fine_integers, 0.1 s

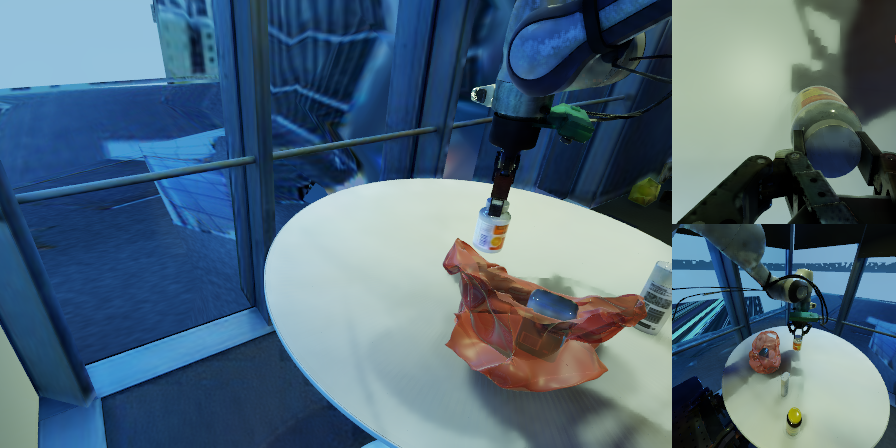R 696 -42 141, -1 -2 -100, -58 82 -1, 40. Camera 299 555 448, 74 -47 -48, -52 -85 4
69635,-4158,14062,9472,-29815,292,4035

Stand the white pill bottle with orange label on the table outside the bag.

70710,-3734,11355,9542,-29925,57,24
